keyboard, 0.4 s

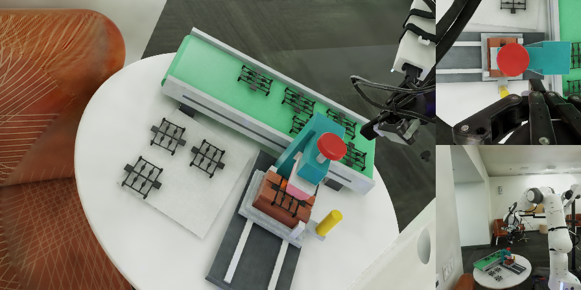R 439 467 554, -16 97 19, 34 -12 93, 1. Camera 702, 30 69 66, 92 -40 0

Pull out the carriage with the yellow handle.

> d38 f27 w4 x1
